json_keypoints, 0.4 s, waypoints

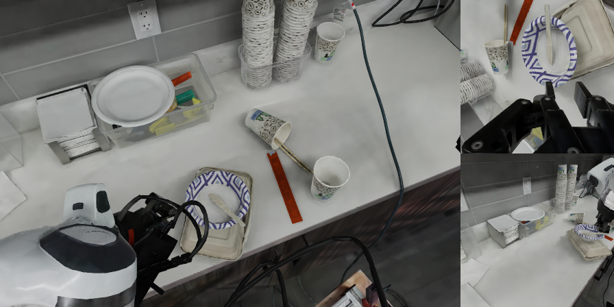R 381 73 244, 16 -66 -74, -14 72 -68, 28. Camera 99 131 907, 42 -31 -85, -58 -81 0
{"arm": {"points": [361.0, 152.0, 331.9, 384.0, 55.9, 259.7, 377.1, 90.6, 227.3]}}

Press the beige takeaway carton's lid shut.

{"arm": {"points": [358.8, 152.5, 332.8, 380.2, 58.5, 257.4, 371.9, 93.8, 226.2]}}
